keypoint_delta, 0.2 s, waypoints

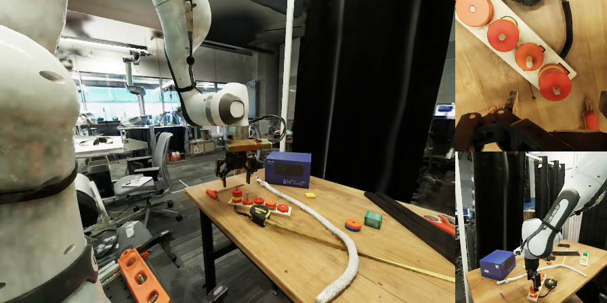R 25 255 615, 0 100 -1, -96 0 -29, 82. Camera 327, -1 20 98, 100 3 0

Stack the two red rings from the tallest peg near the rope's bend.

R500522497500500502500500502
